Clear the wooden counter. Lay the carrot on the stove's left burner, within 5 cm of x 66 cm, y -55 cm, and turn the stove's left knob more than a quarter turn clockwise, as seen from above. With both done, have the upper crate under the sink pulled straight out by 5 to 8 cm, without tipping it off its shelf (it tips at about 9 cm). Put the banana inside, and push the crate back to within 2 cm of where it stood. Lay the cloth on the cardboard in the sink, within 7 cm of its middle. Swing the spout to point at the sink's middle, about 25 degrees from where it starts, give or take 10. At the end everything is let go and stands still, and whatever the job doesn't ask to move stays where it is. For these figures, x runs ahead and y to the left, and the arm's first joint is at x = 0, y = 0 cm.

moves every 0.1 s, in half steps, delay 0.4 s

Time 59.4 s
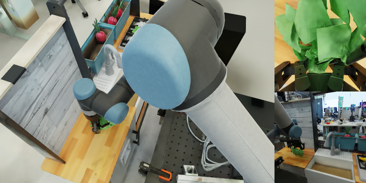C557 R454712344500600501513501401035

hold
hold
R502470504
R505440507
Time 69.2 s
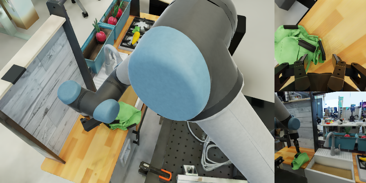C557 R462703346523597513416526453052

R503506503
R503508503
R505506504
R505506504
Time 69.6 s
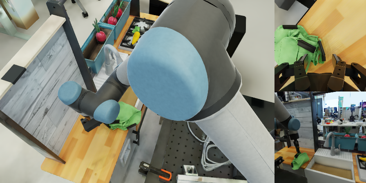C557 R462704346523597513416526453052

R503506503
R503504503
R503504503
R502504504
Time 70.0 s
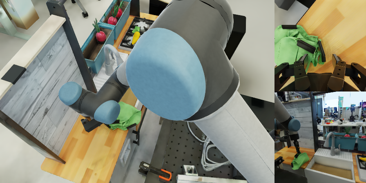C557 R462705346523597513416526453052

R500504503
R500504503
R500504503
R500502503
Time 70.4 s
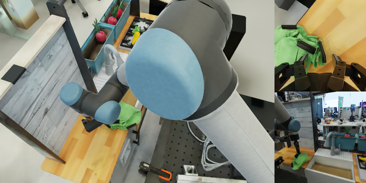C557 R462706346523596513416526453052

hold
hold
hold
R500500503499502502460
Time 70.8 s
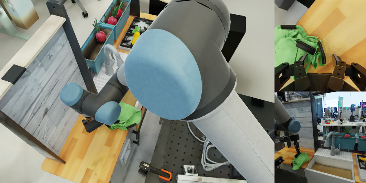C557 R463707346523596513416526453052

R500500503499502502460
R502500501500500500460
R500498500500500500463
R501498498500500500478
R500500497499500502480
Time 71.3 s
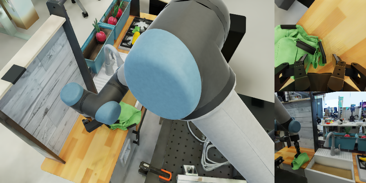C557 R463707346523597513416526453044

R500500497500500500481
R500502497500500500482
R501502496498500499483
R501502496497500500484
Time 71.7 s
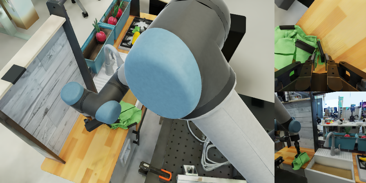C557 R463707347522597513416526453019

R500502497498500499484
R500500500500500500485
hold
hold
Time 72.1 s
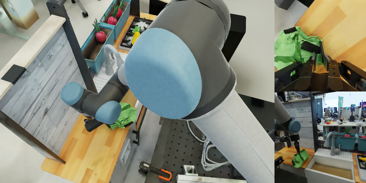C557 R463707347522597513416526453016

hold
hold
R500482500
R502464501
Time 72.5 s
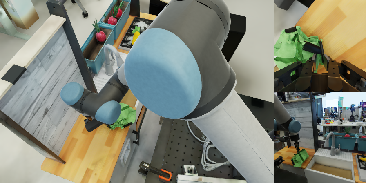C557 R463707347522597513416526453015

R505436510500484500490
R510422516500468500490
R515410529500454500490
R518410537502454501490
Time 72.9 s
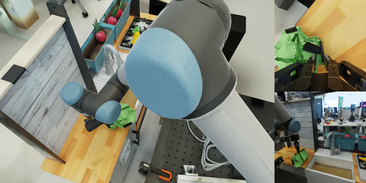C557 R463705347523597513416526453015

R523410550502454501488
R526412555502456501488
R529418560502456501488
R529422560502454501490
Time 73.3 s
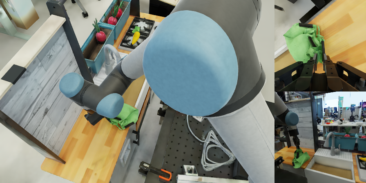C557 R465693349520597516427526437012

R520450538502470501490
R508474518500488500490
R500496503
R500496503
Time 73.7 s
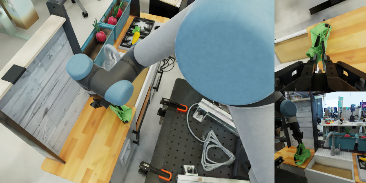C557 R470678359514597521447526419012

R499496502
R499496502
hold
hold
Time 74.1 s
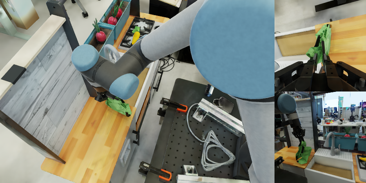C557 R472674362512597522455526415012

hold
hold
hold
hold
hold
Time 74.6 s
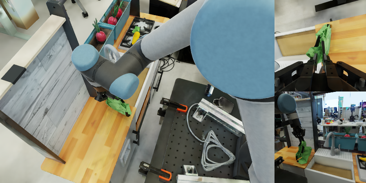C557 R472674362512597522455526415012

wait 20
R504510514502498501490
R513530549502494507490
R531556589505490512490
R547572610505488515490
R553570603507488514490
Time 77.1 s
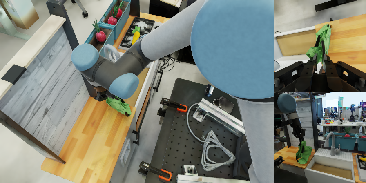C557 R471674362512597523455526415012

R543550572505490510490
R523528531502496504490
R507514504
R502510494
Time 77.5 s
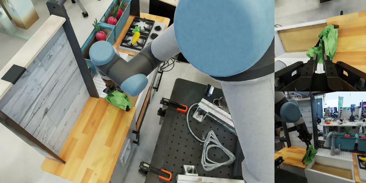C557 R477682378503596527457525413012

R502510494
R502510494
R501506496
R500504497
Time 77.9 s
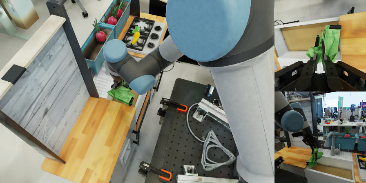C557 R480686385499596529459526413012

hold
hold
hold
hold
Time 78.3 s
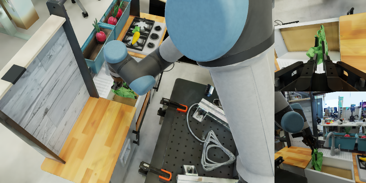C557 R481686385499596528459525413012

hold
R505502510499498502490
R514510536499494507490
R527522572498488514490
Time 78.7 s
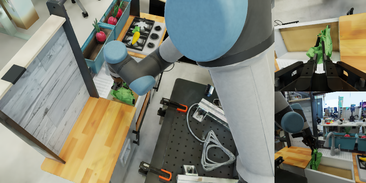C557 R481687385500596528459525412012

R542528604500482521490
R558528622503478524490
R568522626507478525490
R570518617511480523490
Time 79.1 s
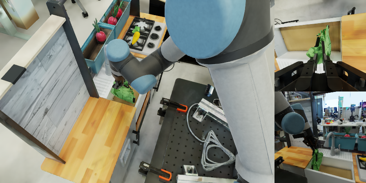C557 R482688388496596527460524411012

R563512595513482519490
R547506562509488511490
R523502528505494504490
R509500508
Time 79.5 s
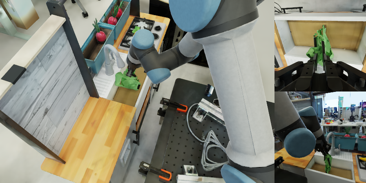C557 R491692409479594528469521407012

hold
hold
hold
hold
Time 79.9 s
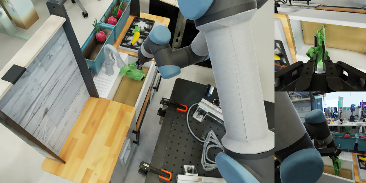C557 R498693419470590531474524406012

hold
hold
hold
hold
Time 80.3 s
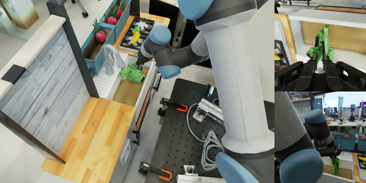C557 R499693419470590531474524406012

hold
hold
hold
hold
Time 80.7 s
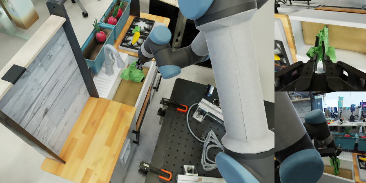C557 R499693419470590531474524406012

hold
hold
hold
hold
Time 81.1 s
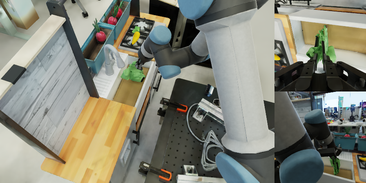C557 R499693419470590531474524406012

R497512495496500499490
R494522489493500499490
R492530485490500496490
R489530485490500496490
R489530485490500496490
R489532485490498496490
R490530484491500498490
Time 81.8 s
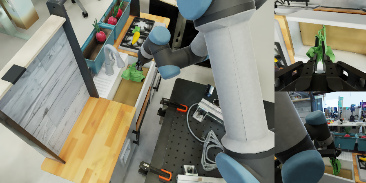C557 R498695418471591529474521406012

R488530484493500496490
R488528484493502496490
R486530482492502493490
R489530482491502495490
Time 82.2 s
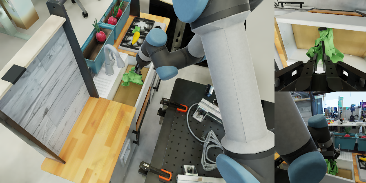C557 R497701416473593523475516405012

R487530481494502495490
R491522486494502498490
R488522487495502496490
R491522486495502496490
